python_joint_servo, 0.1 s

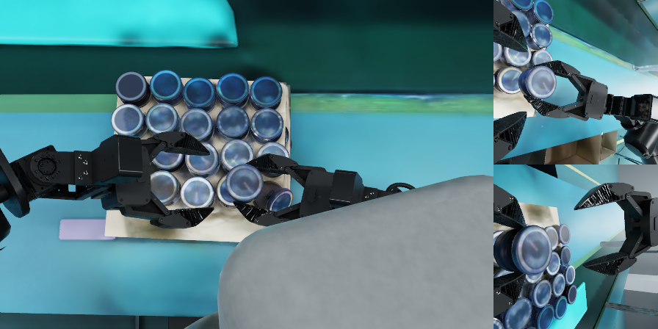R joints 13 -35 35 -125 -5 17 33, 254 74 194, 22 90 -38, 97 -24 0, 58. L joints 84 87 51 -139 41 11 -30, 250 121 262, 7 -79 -62, -100 -9 0, 80. Camera 140 66 948, 19 0 -98, 0 -100 0
right.servo_j([0.221, -0.610, 0.611, -2.181, -0.084, 0.304, 0.577])
right.gripper.move(0.058)
left.servo_j([1.463, 1.510, 0.897, -2.425, 0.707, 0.189, -0.523])
left.gripper.move(0.080)

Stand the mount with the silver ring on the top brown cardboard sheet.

right.gripper.move(0.040)
left.servo_j([1.484, 1.604, 0.870, -2.406, 0.729, 0.181, -0.428])
